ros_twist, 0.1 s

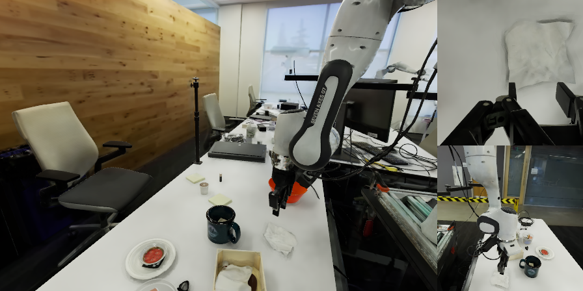R 422 -101 111, 0 0 -100, 45 89 0, 49. Camera 474 556 564, 24 -91 -33, -97 -25 1

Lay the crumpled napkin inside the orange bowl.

twist: {linear: {x: -0.032, y: -0.016, z: -0.090}, angular: {x: 0.00, y: 0.01, z: 0.15}}
gripper: {position: 0.050}
